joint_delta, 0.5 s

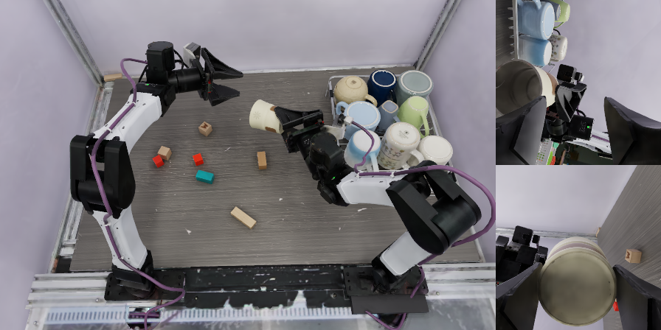R joints 35 90 34 53 20 82, 380 -63 207, 96 27 -6, -1 -17 -99, 66. L joints -12 109 87 -2 56 -74, 440 54 283, 34 -91 -22, 14 -18 97, 57. Camera -178 0 942, 50 3 -87, -1 -100 -5

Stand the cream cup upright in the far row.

R505529538560512514459 L505512498542527472499
